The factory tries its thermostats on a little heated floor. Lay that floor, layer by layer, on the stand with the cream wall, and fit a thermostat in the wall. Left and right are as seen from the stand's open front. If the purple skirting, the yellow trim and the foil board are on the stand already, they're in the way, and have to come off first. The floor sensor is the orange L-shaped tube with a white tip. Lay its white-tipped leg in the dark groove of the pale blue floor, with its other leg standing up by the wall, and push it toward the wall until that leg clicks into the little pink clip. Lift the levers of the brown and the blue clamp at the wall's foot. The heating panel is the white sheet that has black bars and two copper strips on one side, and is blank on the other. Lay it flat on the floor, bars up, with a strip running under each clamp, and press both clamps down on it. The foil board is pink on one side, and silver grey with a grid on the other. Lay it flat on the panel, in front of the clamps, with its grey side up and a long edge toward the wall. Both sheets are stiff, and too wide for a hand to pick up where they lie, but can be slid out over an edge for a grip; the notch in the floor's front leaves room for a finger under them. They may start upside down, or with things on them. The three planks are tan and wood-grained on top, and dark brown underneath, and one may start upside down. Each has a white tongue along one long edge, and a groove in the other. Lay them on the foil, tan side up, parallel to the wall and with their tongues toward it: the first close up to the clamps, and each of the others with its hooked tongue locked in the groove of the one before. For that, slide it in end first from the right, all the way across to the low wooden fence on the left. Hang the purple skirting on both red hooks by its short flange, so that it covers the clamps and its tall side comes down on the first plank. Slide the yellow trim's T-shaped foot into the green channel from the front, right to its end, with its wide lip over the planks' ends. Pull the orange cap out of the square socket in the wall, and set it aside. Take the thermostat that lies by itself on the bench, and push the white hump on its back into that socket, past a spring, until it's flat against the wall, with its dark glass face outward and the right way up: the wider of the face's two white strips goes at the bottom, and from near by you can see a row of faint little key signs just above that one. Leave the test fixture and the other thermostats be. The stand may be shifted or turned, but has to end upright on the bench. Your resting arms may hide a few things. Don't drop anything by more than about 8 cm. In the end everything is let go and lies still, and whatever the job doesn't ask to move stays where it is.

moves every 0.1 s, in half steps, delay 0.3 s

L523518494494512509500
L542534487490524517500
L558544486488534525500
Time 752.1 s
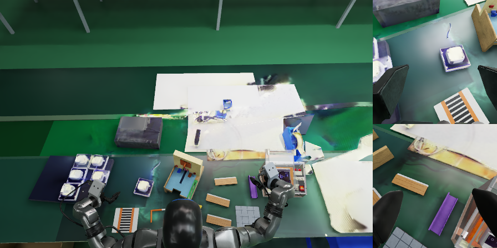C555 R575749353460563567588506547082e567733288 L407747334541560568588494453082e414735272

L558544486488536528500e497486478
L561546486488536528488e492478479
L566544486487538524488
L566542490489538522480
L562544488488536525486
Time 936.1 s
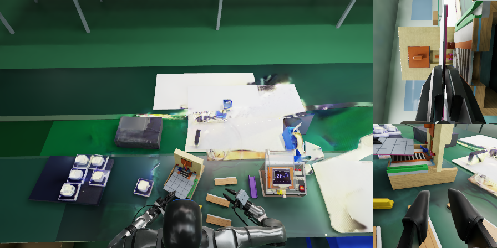C555 R536765337424520562563495578022e571719285 L477770338569503573497600498003e422746274

L504520492496492498498
L506516491
L509510489
L511506488
L511504488
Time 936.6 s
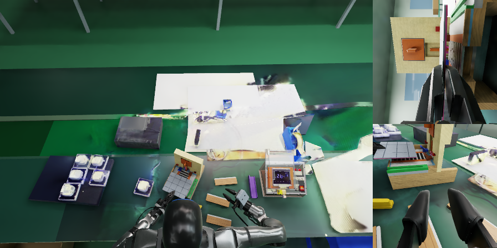C555 R536765337424520562563495578022e571719285 L476773339562503579498600498003e424748273

L511504488
L511504488
L510502490
L508502494
L505502497
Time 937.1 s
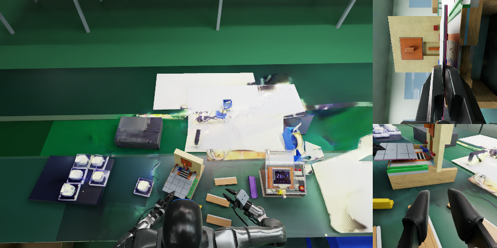C555 R536765337424520562563495578022e571719285 L476774339561503579498600497003e425749272

hold
hold
hold
hold
L501506504
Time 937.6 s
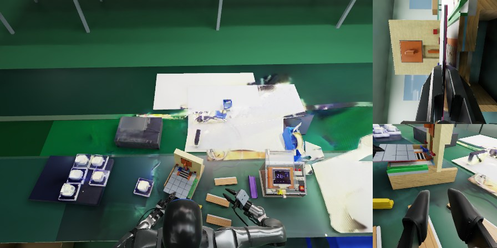C555 R536765337424520562563495578022e571719285 L477774338562503578499600497003e425749272

L501512509
L502514513
L502512513
L499512513
L500512510
L500512507
L501506504
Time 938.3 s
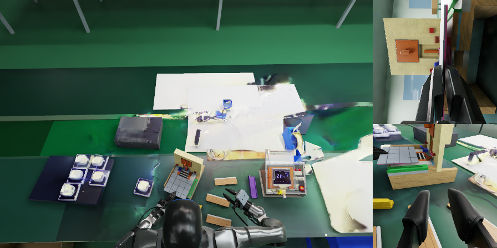C555 R536765337424520562563495578022e571719285 L477776339562504578498600497003e426750274

L501502504
hold
hold
hold
hold
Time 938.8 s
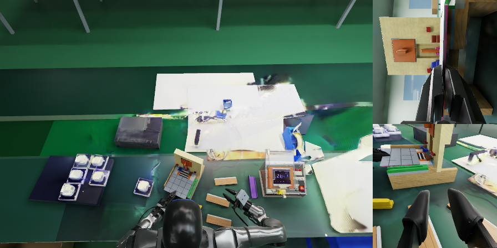C555 R536765337424520562563495578022e571719285 L477778340562503578499600497003e427751275

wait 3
L500500500500500500514
L500500500500500500512
L500500500500500500508
hold
hold
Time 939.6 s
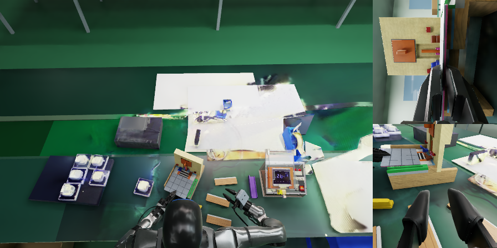C555 R536765337424520562563495578022e571719285 L477778341562503578498600497009e427751275

hold
L488500476
L478500454
L483498465503500498486
L493494493508500497486
L502498510507500500500
L506502515
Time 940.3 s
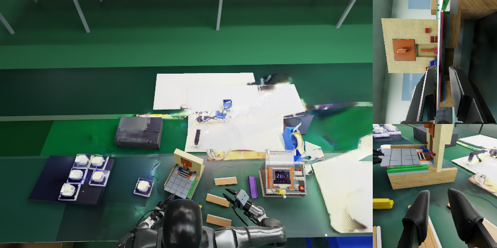C555 R536765337424520562563495578022e571719285 L475779336562504578499600496008e426750273

L510502518
L509504520
L510504518
L508504514
L503504508
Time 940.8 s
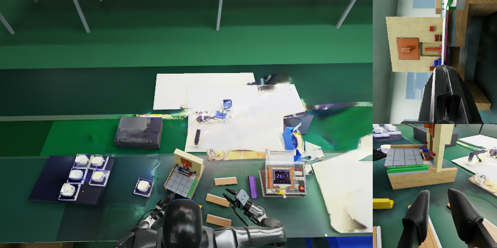C555 R536765337424520562563495578022e571719285 L476777339562500579501600500000e427750274

L500504503
hold
hold
L495494489
L490486478
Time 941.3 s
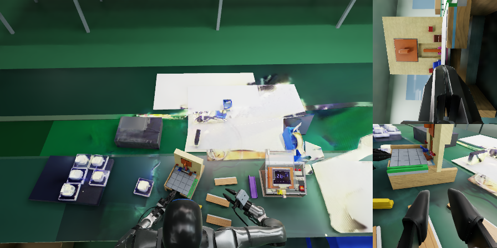C555 R536765337424520562563495578022e571719285 L477778341562500578500600500000e427751276

L487478470
L483476473
L489482484
L494490495
L496496501
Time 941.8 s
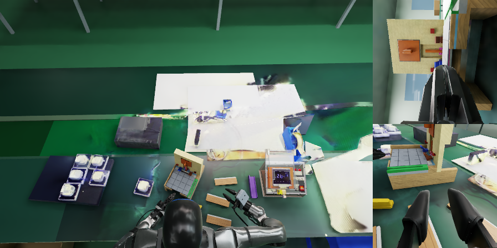C555 R536765337424520562563495578022e571719285 L476776337563501578500600499000e425749273

L494500499
L494500499
L494500499
hold
hold
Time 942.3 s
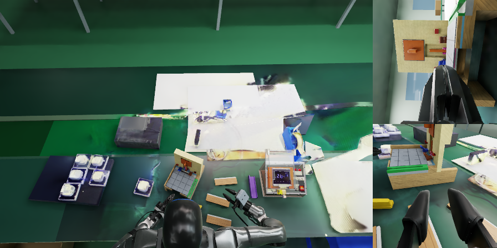C555 R536765337424520562563495578022e571719285 L475774335563500578500600499000e424748271

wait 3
R505504507495494486500
R509510513490488472500
R513512518488482462500
R511516516487482460500
R514516517487482460509
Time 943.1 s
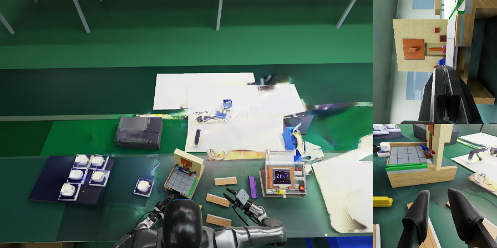C555 R537765338425525561561493579022e571718285 L475774335562501578500600499000e424748271

R514516517487482460509
R515516519487482460514
R518514519486484459510
R519516521486484459514
R520516522487484458510
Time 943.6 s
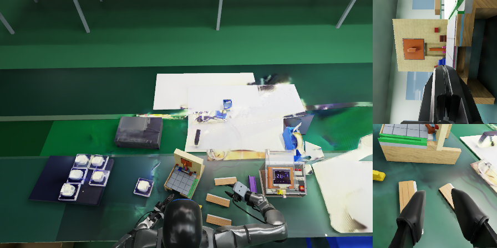C555 R540768342428552547547485587033e571713288 L475774335562501578500600499000e424748271

R522516524487484458515
R523516526489484459510
R525518529489484459507
R526518530490484458500
R529518531489484456500
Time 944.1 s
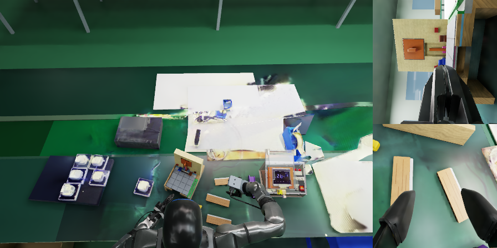C555 R542772345442575530529485595056e570712292 L475774335562501578500600499000e424748271

R530518533489484456500
R532522531489486456500
R535522532489486456500
R533520530491486460500
R531516530493488466500
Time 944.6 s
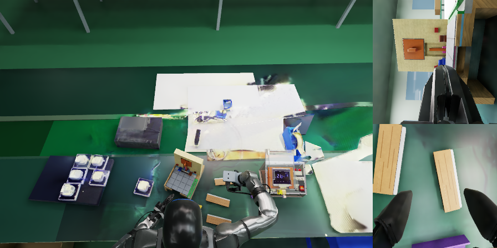C555 R546777351463592515511488599061e566716301 L475774335562501578500600499000e424748271

R527512525495490472500
R518502519499494481500
R514498517499494484500
R508498519500494486500
R509500523499492484500
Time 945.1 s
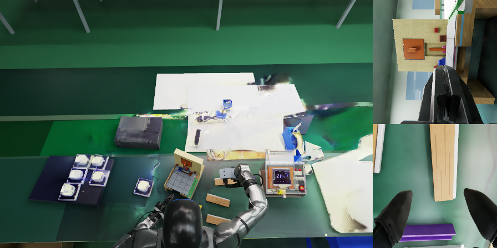C555 R551783356486599505499495600061e560720310 L475774335562501578500600499000e424748271

R510500522499492484500
R512500521499492484500
R511498516501494487500
R508494514501496492500
R504490512504498495500
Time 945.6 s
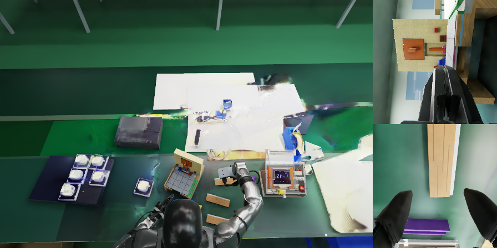C555 R552785358496600500494499600061e556722314 L475774335562501578500600499000e424748271

R499488513
R498488511
R501488512
R500492507
R501494504
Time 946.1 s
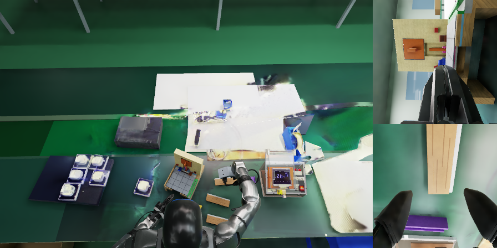C555 R554785359500600499492501600061e554723315 L475774335562501578500600499000e424748271

R500498503
hold
hold
hold
R498516501
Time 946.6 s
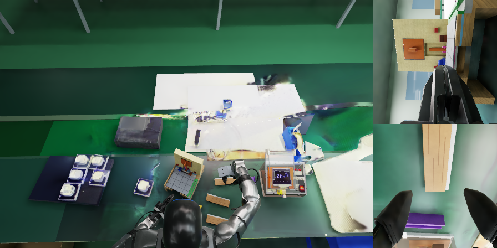C555 R554784360501600501492499600061e554722315 L475774335562501578500600499000e424748271

R498530501
R501536502
R504532499
R503528498
R505524497
R503522498
R503520498
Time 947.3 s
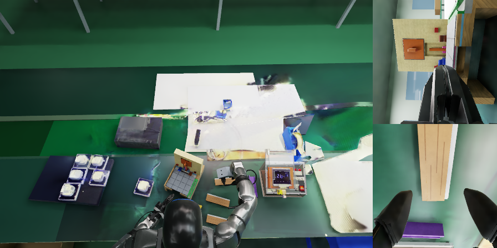C555 R553789360500600501491499600061e551725316 L475774335562501578500600499000e424748271

R504522495
R505520494
R504514495
R502508496
R502506496497500500460
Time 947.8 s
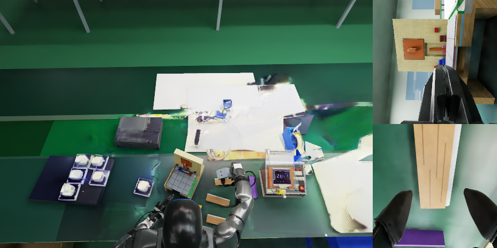C555 R553793361500600501491499600061e549728317 L475774335562501578500600499000e424748271

R501506494497500500460
R502504496497502500460
R500504497500500500461
R503502498500502500461
R500502497500500500461
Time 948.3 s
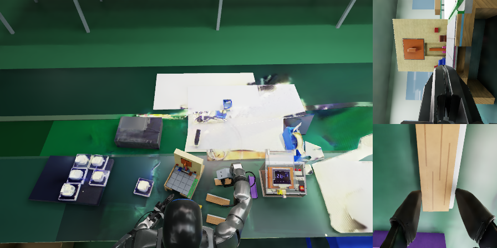C555 R553794360501600501491499600039e548729318 L475774335562501578500600499000e424748271

R503502498
R500502497
R500502497
hold
hold
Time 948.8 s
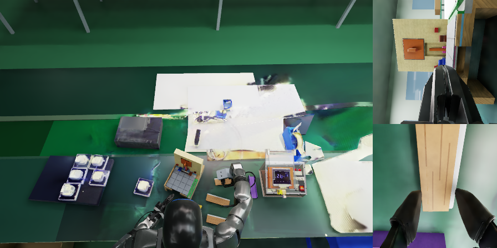C555 R553794360501600501491499600039e548729317 L475774335562501578500600499000e424748271

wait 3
R495480493500502500490 L489494505484496494500
R490456490500504500490 L479486512469492490500
R466442480500508503490 L478480513464490486500
R441438475502512506490 L482478513468490486500
R434436473503516505490 L484480511472490488500
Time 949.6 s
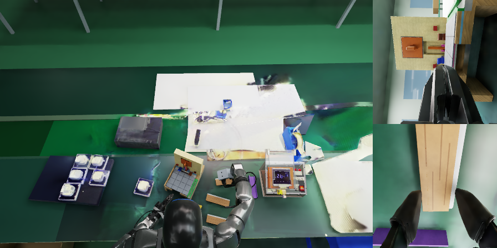C555 R555793359503600501493499600039e550727316 L473774336561505579500600494000e423747271

R433436471503516505490 L480482514472490488500
R433436471503518505490 L479482515472490488500
R438438470505518504490 L480482514473490490500
R433442474505518504490 L479482512472490488500
R430446476504520502490 L478482513470490489500
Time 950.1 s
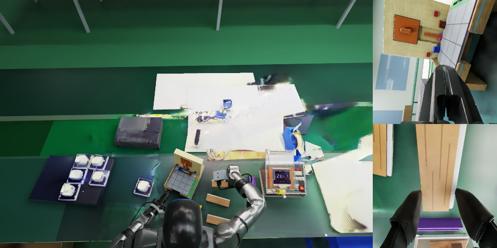C555 R547782351503600499504501600039e558720312 L469771338556519581510595470000e419742270

R434454483504518502490 L479482512473490490500
R429462486504518502490 L480482514473490490500
R423468491505518504490 L479482512470490489500
R422472493505518504490 L479482512471490491500
R423478498504520502490 L479480512473490490500
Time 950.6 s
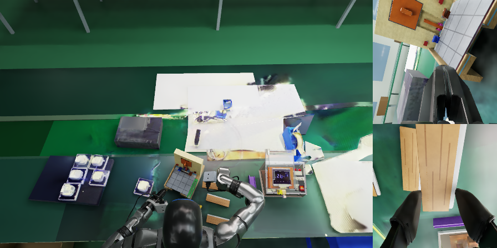C555 R533773344503600499519501598039e556717314 L465767340552533579520585451000e416738271

R419484503504520502490 L479480515473490490500
R421488506506520501490 L479480515476490490500
R421500492495520503490 L477478516474490491500
R412508496493516505490 L476480514473490490500
R423506512498514504490 L477478516474490491500
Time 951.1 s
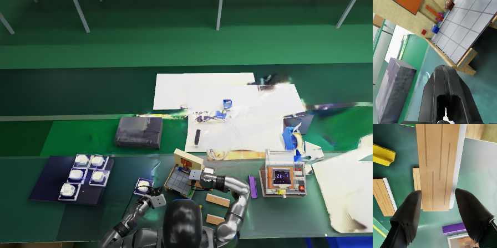C555 R517769345503600503530496595039e543716323 L461765341550546573530570435000e414735272

R429506531502512503490 L479480515474490491500
R431512541504510502490 L476480514474490491500
R431516548507508503490 L476480514473490490500
R460508540507506503490 L468478517468486489500
R486496529507504503490e473482497 L467474519463484489500
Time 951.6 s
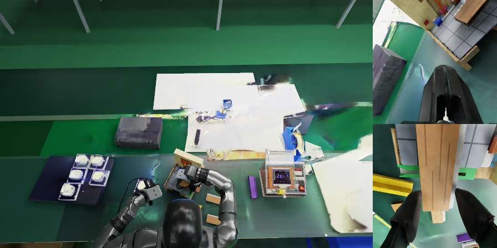C555 R500772344503600498539501592039e526713327 L457761343549558565539552424000e413732276

R498488518e492478499 L464474518459484487500
R491490504 L463476516458484485500
R493492505 L472484512473486490500
R491490509 L475486510474488491500
R492490506 L478484510474490491500
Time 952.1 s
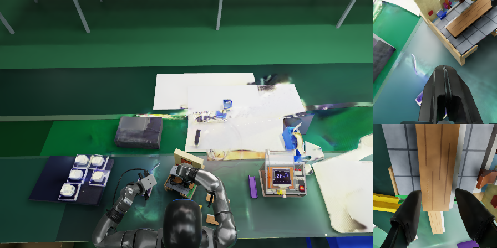C555 R494775349503600499542500591039e516712326 L452756346550569552548527417000e412728284

R493494505 L476480514476488490500
R496498501 L481490508483490493500
L483490507487492495500
L484484511487492495500
Re494488499 L480480514487492495500
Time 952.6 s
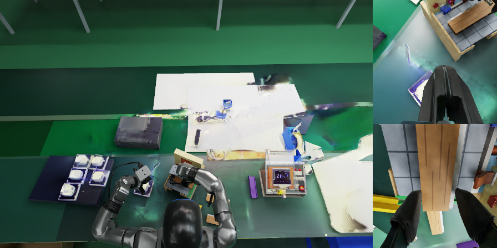C555 R493774350502600500542499591039e516711326 L448754347552575540555506417000e412724290

Re494488499 L479482512484492494500
L481486511487492495500
R504504499 L485488510492492496500
L489492508497494500500
L491490509
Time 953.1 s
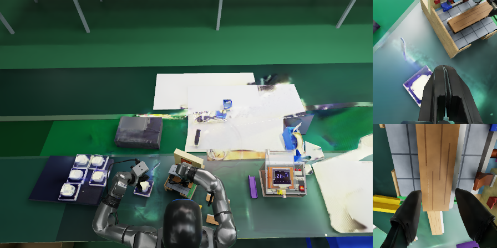C555 R492774350501600500541499591039e515710326 L446752348554578532558494419000e412722293

L492486510
L491486511506496501500
L491486511506496501500
L494488509506498501500
L497490507
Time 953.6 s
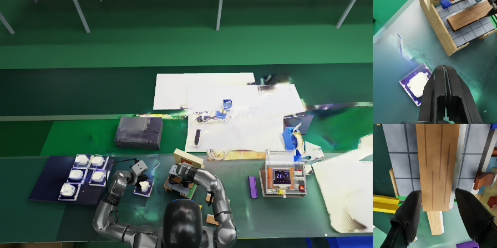C555 R493774350502600500542499591039e515710326 L445752348554579529559489420000e413721294

L498494504
hold
hold
hold
hold
